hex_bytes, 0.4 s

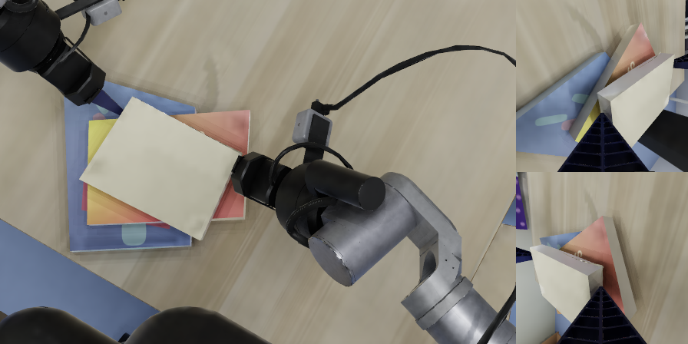R -25 1072 191, -49 77 40, 75 61 -26, 0. L -191 1070 282, 55 79 -27, 54 -59 -60, 0. Camera 1161, 0 98 18, 100 0 0

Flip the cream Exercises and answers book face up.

89965C5EF7F65EA9C2FFF8839A15E779B6EE723FFF
